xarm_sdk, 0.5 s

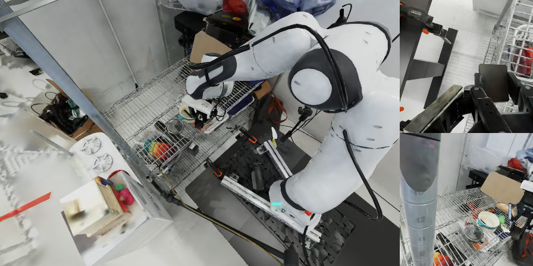R 501 72 157, -17 35 -92, 93 36 -4, 35. Camera 145 370 961, 35 -29 -89, -64 -76 0
arm.set_servo_cartesian([501.4, 72.4, 156.6, -177.5, -22.7, 109.9])
arm.set_gripper_position(333)

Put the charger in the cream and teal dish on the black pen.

arm.set_servo_cartesian([572.8, 51.6, 151.7, -177.6, -20.1, 105.2])
arm.set_gripper_position(0)
